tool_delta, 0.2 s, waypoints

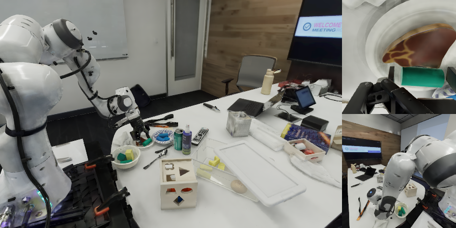R -159 633 898, 34 92 -19, 48 0 88, 75. Camera 655, 0 45 90, 100 0 0

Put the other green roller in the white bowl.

R500498499500500500499
